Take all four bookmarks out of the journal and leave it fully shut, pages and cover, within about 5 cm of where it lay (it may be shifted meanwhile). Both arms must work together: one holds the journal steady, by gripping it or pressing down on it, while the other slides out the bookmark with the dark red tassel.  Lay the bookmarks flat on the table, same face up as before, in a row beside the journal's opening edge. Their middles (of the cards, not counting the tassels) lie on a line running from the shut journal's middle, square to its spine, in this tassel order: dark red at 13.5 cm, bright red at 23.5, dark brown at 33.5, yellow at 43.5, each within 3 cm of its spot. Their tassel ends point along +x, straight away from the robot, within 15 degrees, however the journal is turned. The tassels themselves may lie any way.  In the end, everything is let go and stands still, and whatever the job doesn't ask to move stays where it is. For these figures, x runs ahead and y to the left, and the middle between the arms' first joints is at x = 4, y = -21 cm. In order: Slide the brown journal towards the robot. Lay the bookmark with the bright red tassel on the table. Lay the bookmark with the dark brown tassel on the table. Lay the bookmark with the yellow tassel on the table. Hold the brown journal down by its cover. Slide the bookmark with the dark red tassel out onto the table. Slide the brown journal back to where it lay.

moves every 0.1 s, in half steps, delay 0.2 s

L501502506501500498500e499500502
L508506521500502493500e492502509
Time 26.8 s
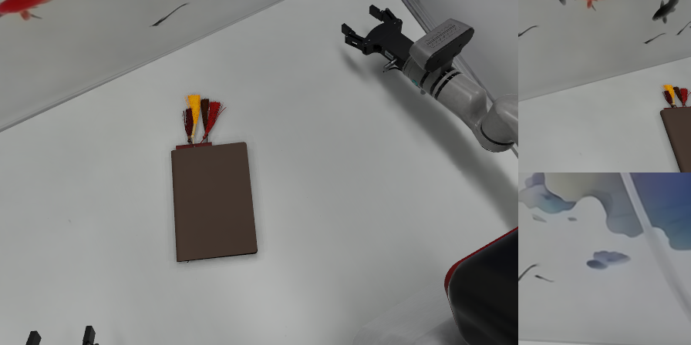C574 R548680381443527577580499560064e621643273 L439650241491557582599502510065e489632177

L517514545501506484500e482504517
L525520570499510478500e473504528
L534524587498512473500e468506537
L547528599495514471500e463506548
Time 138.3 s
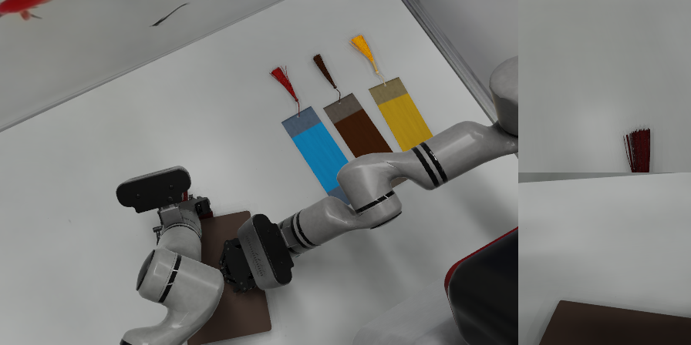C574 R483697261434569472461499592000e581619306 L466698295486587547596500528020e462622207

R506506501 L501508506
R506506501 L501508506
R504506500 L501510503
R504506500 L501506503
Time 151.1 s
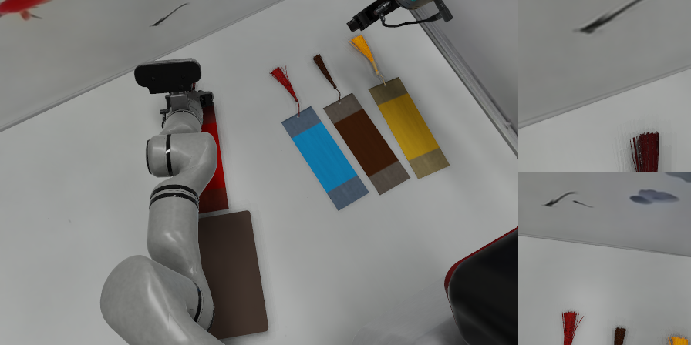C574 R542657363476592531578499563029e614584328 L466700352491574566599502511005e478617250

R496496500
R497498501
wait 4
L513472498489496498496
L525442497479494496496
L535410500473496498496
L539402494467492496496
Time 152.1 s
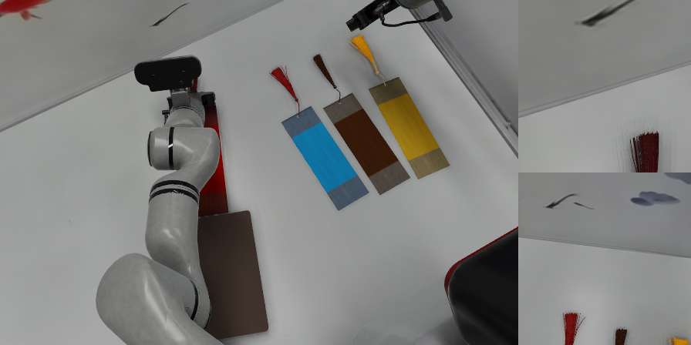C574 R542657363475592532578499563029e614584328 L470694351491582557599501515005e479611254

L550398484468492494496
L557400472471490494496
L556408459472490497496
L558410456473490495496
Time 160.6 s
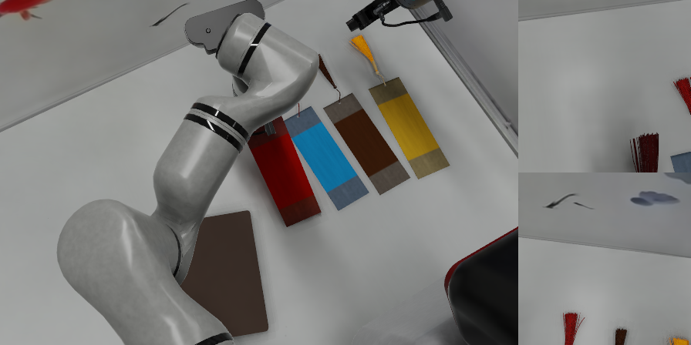C574 R542657363475592532578499563029e614584328 L496671329494596527594496533004e476595260

L493524512508500502496
L493526515507500504496
L494526513507500504496
L492526514508500502496
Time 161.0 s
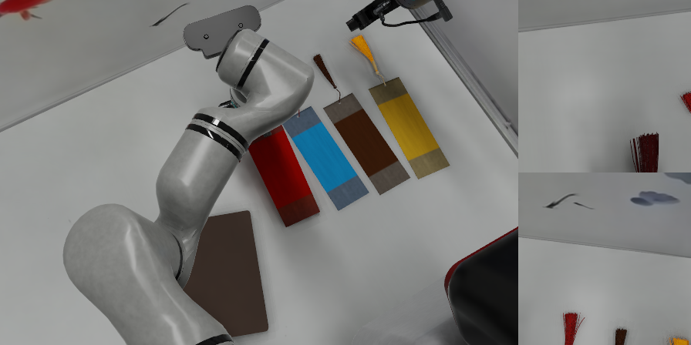C574 R542657363475592532578499563029e614584328 L495676333491594533594497533004e476598259

L493524512506500501496
L494526510506498501496
L494528510508496502496
L493530507508496502496
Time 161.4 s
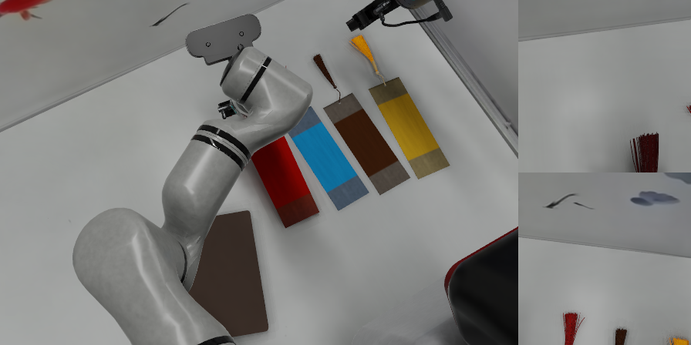C574 R542657363475592532578499563029e614584328 L493680336490592538594497533004e477601258

L496528507506498501496
L495528509506498501496
L493528507508498502496
L494530506507498504496
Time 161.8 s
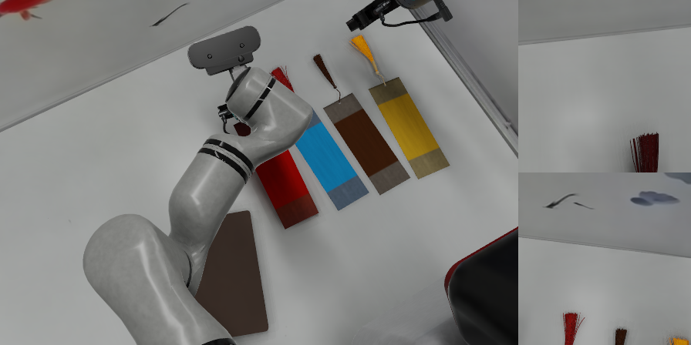C574 R542657363475592532578499563029e614584328 L492686338487589543594497535004e478606257

L498530503505496503496
L498530503506496501496
L496530502508496502496
L493532503508496502496
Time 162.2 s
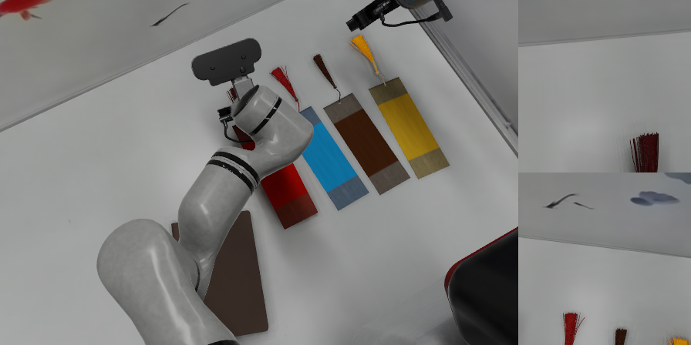C574 R542657363475592532578499563029e614584328 L491691340484587547593497537004e479609256

L498528503505498503496
L497528501507496504496
L500528500510494504496
L498532496510496504496
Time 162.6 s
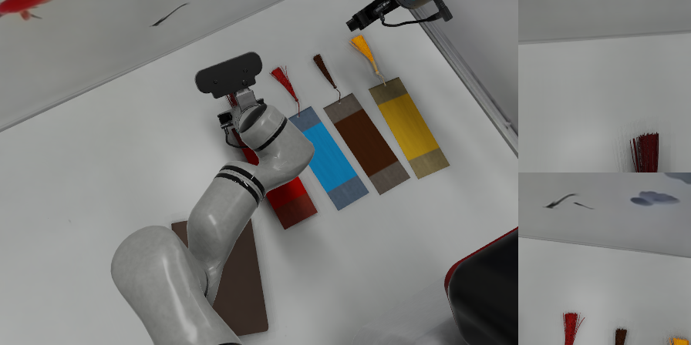C574 R542657363475592532578499563029e614584328 L490697341480583552592498540004e481614254

L498524499507498504496
L499512497
hold
L499502497501498498516
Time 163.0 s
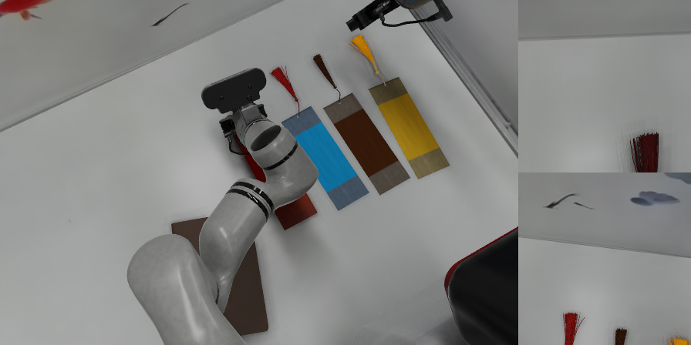C574 R542657363475592532578499563029e614584328 L490700341477580555591498541004e483617253

L499502497501498498516
L499502497498500499513
hold
hold
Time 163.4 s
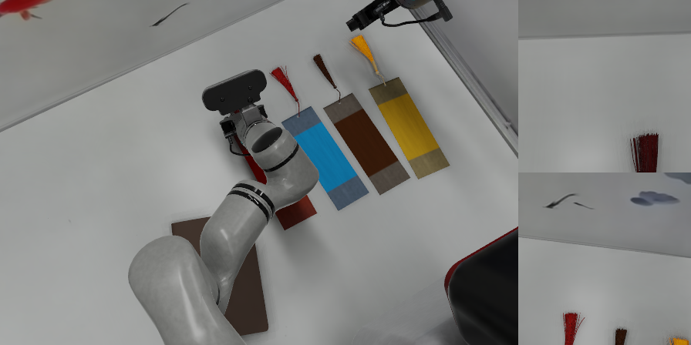C574 R542657363475592532578499563029e614584328 L490701341477581555591498541019e483617253

hold
hold
L498476499
L498452499
L487434475496500500540
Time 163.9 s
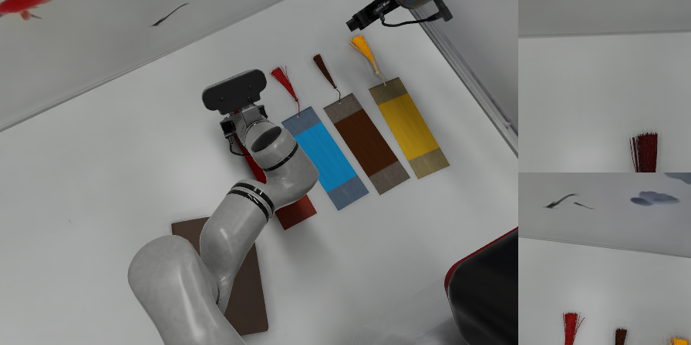C574 R542657363475592532578499563029e614584328 L490699340478581555591497541019e481616252

L477430450489500498540
L464436433486498496533
L460440428483498497514
L461440426483500497505
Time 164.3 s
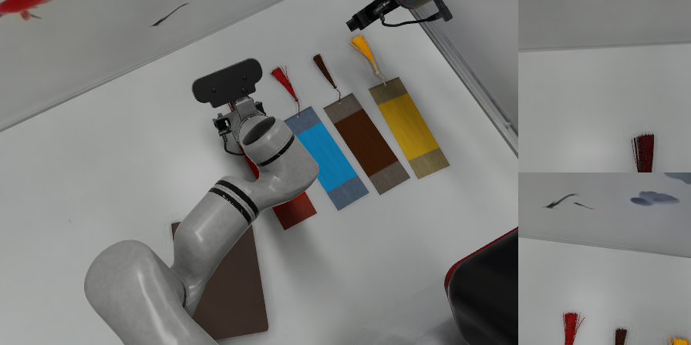C574 R542657363475592532578499563029e614584328 L486684331480585549591498541061e471608249

L464438429484500495500
L467446432486498496500
L468450438487498499500
L481472462491500499500
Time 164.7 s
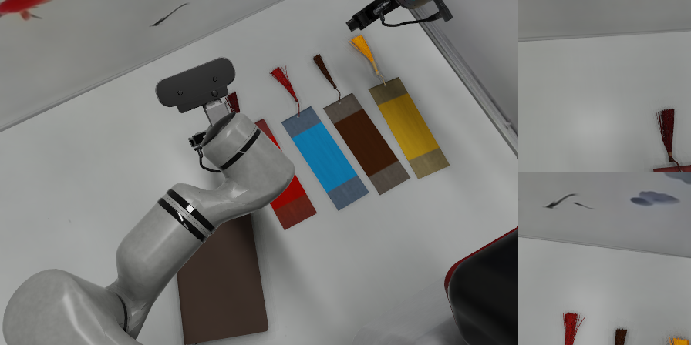C574 R542657363475592532578499563029e614584328 L481673319483590541591499541063e462601245

L491492488
L502502497
hold
hold
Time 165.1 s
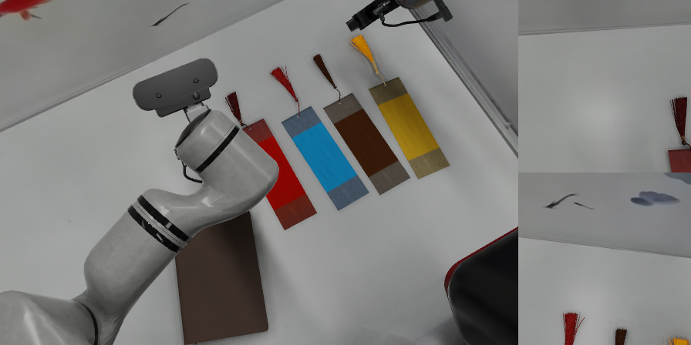C574 R542657363475592532578499563029e614584328 L478669314483591538591500541063e459598243

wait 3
L500514477494502499500e495504492
L499544417479504496500e487516471
L499576337459508494500e476528443
L507590272445514490500e472534419
L522580232437518484500e473536403
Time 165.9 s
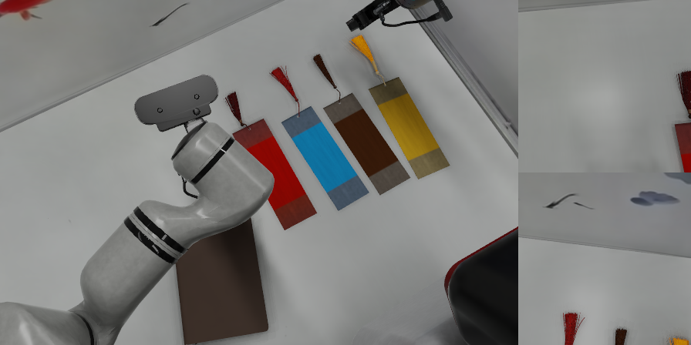C574 R542657363475592532578499563029e614584328 L480680292488597520594505535063e456601234

L535554218435518479500e480534399
L543524240441518478500e487526403
L540502290453516481500e494518421
L529494370472510488500e498510450
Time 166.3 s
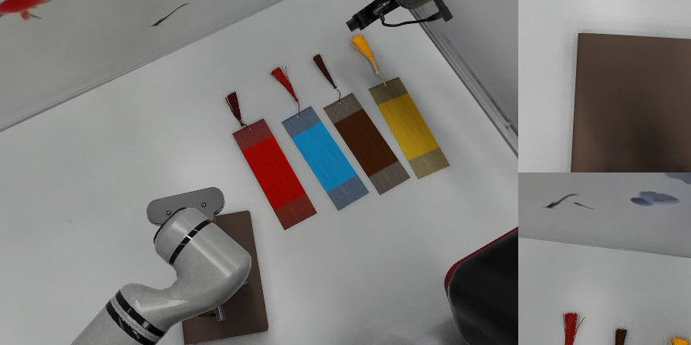C574 R542657363475592532578499563029e614584328 L486689243500598482598504520063e453606220

L509496447489502495500e500502477
L500500488
hold
hold
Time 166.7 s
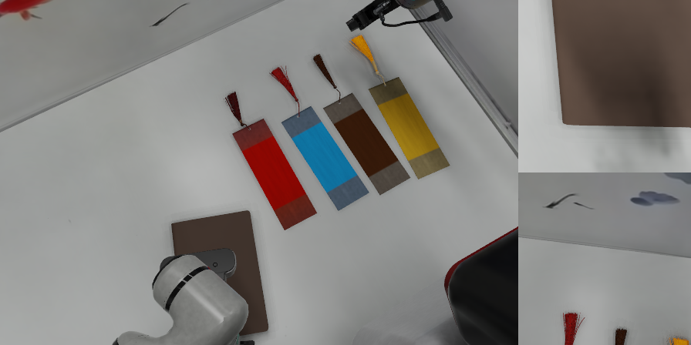C574 R542657363475592532578499563029e614584328 L490688227505595470599500516063e453609212

hold
L502512504
L505522508
L510528511
L509526508
L507526507
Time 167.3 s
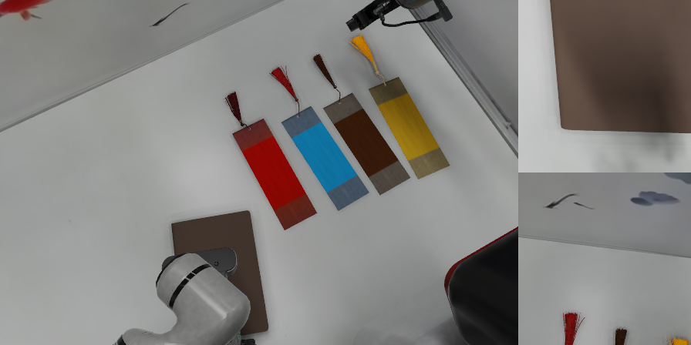C574 R542657363475592532578499563029e614584328 L490692228504595469599501516063e454610213

L506528506
L505530508
L506524506
L502516515
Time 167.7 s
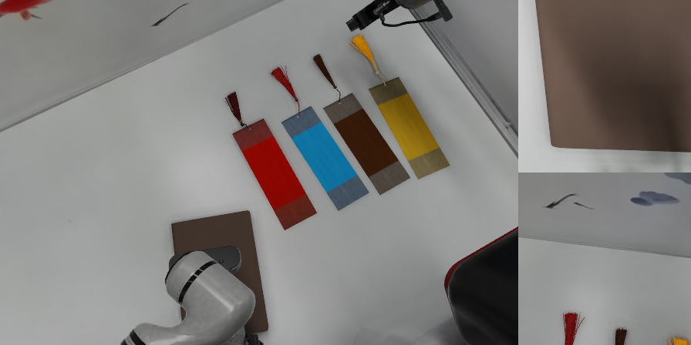C574 R542657363475592532578499563029e614584328 L491698229504595469599501516063e455613214

L501512524503498499500
L499510532506498501500
L497510531506500501500
L499506532507498500500
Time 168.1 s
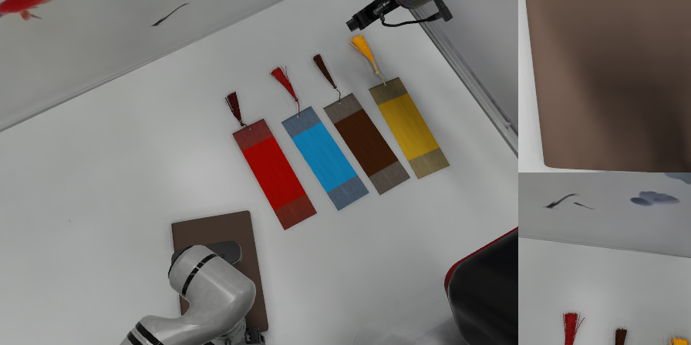C574 R542657363475592532578499563029e614584328 L491700232505595471599501517063e456615215

L499502537509496501500
L499500539511496502500
L499502539511498502500
L500502538511498502500
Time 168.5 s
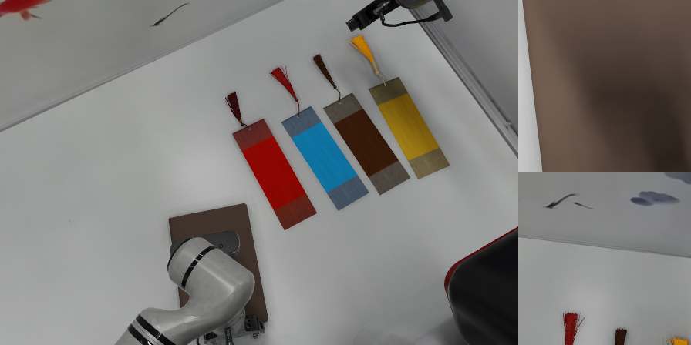C574 R542657363475592532578499563029e614584328 L491701238505597475598500519064e457615216

L500500538511496502500
L497500538511496502500
L497500538511496502500
L497500538510496504500
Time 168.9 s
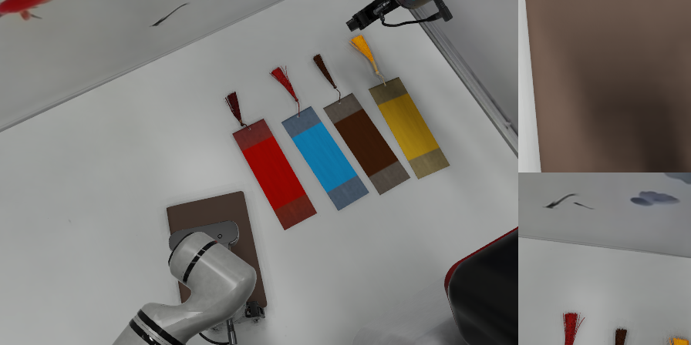C574 R542657363475592532578499563029e614584328 L491701245504598481598500522064e457615218

L497500538510496504500
L497500538511498502500
L497500538511498502500
L497500538511496502500
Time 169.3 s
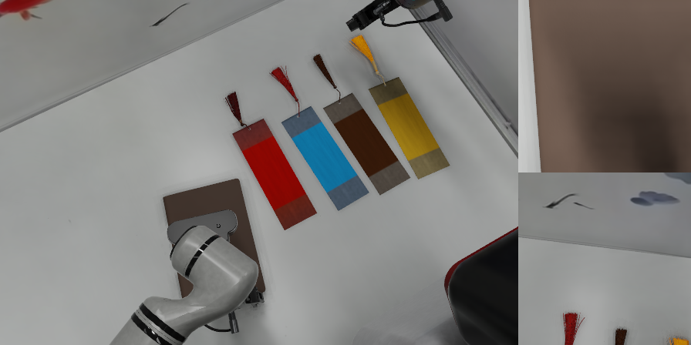C574 R542657363475592532578499563029e614584328 L491701250503599486597500524064e458616219

L497498538511496502500
L497498538510496504500
L497500538510496504500
L497500538509498501500
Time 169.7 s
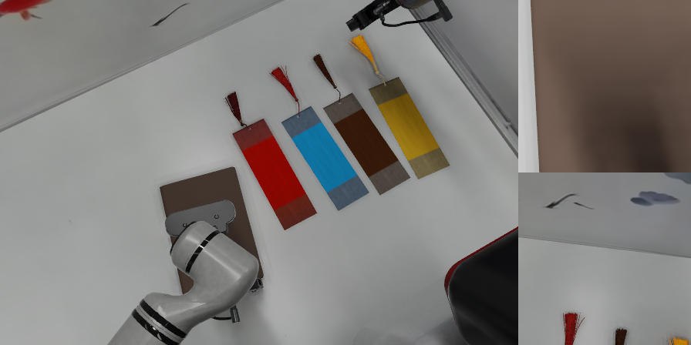C574 R542657363475592532578499563029e614584328 L490701256502600492596500527064e458616220

L496498537509496501500
L496498537508496502500
L498500527505498503500
L499498528
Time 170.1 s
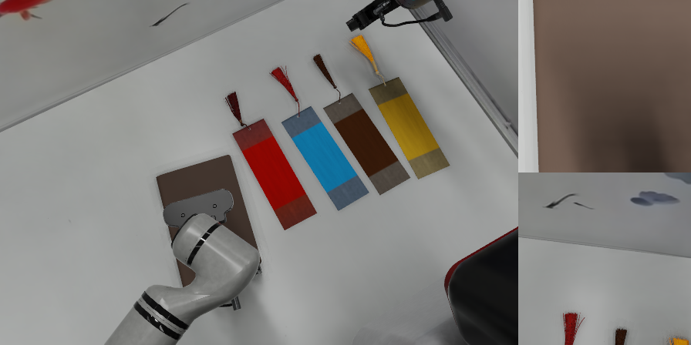C574 R542657363475592532578499563029e614584328 L489701262501600496595500530064e459616222

L497498531504498500500
L498498534
L498498534504496500500
L499498537
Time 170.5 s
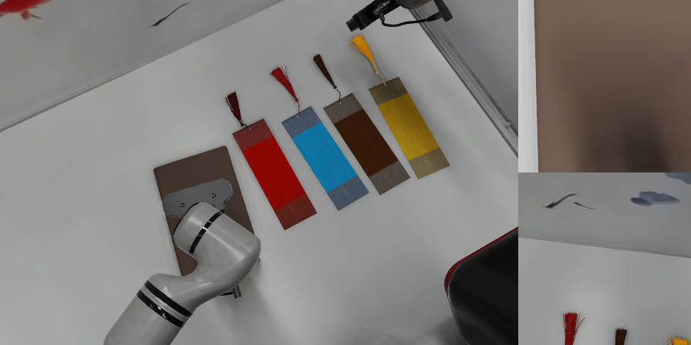C574 R542657363475592532578499563029e614584328 L489701267500600498595501531064e460616225

L499498532503496499500
L500498519
L502498508
L506474494
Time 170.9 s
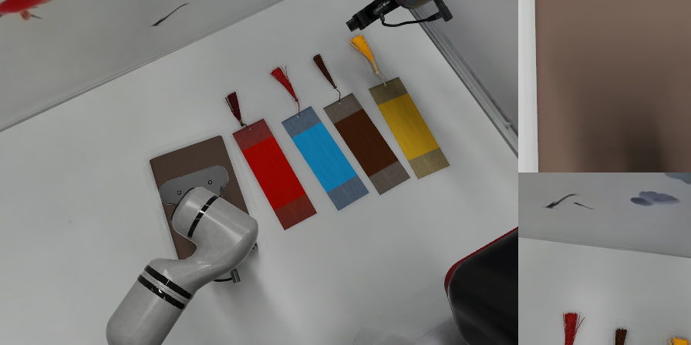C574 R542657363475592532578499563029e614584328 L488701271500600499594500534064e460616227

L509448482
L485428467
L462418458
L445418452
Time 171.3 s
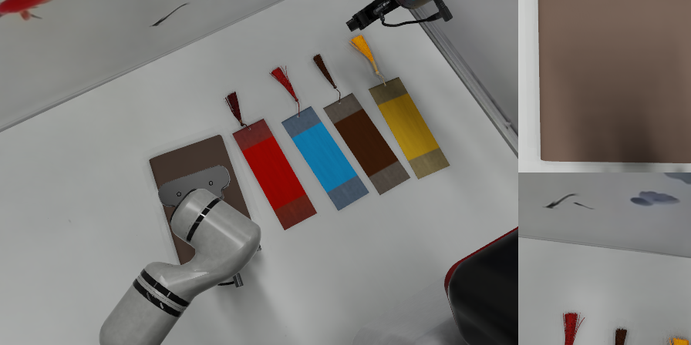C574 R542657363475592532578499563029e614584328 L489692268501600500594499533064e457612225

L443420451
L446426455
L450434460
L471464475
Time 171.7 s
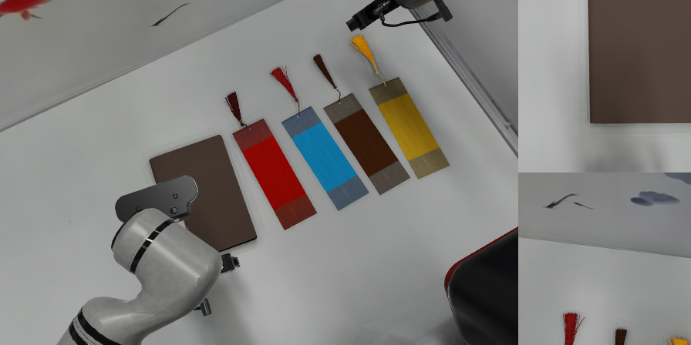C574 R542657363475592532578499563029e614584328 L477674259501600500594499533064e450602216

L489490491
hold
hold
hold
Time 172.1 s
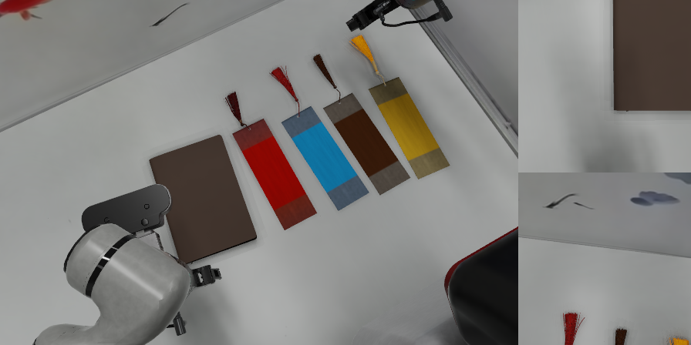C574 R542657363475592532578499563029e614584328 L475671256500600500594500534064e448597212

hold
hold
hold
hold
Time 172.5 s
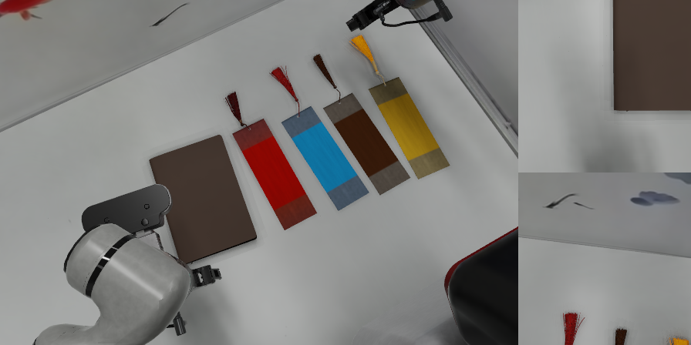C574 R542657363475592532578499563029e614584328 L475671256500600500594500534064e448597212

hold
hold
hold
hold
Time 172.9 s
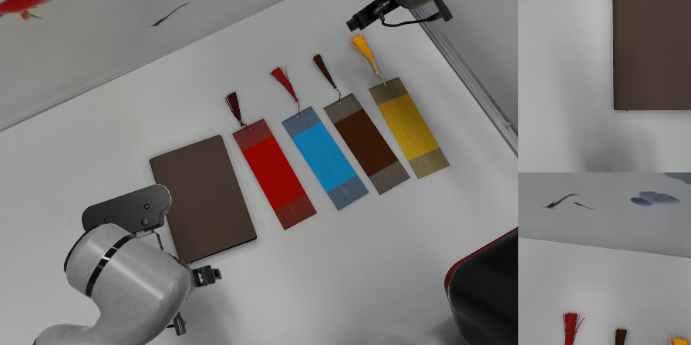C574 R542657363475592532578499563029e614584328 L475671256500600500594500534064e448597212

hold
hold
hold
hold
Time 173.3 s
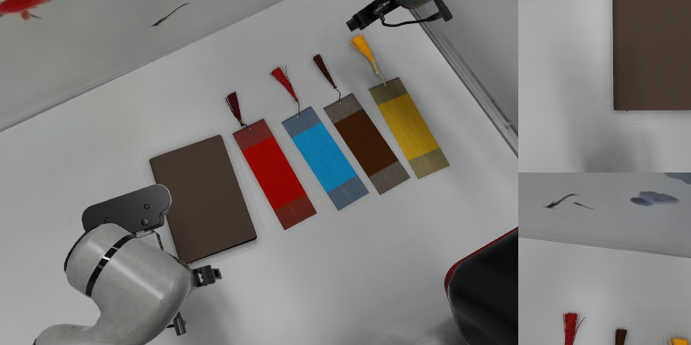C574 R542657363475592532578499563029e614584328 L475671256500600500594500534064e448597212

done
